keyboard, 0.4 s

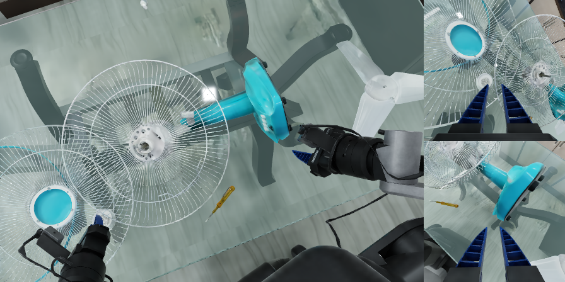R 226 944 252, -48 81 34, 46 -10 88, 29. L -288 970 61, -12 75 65, 51 -52 69, 29. Camera 1084, 0 96 27, 100 0 0

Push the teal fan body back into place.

esc
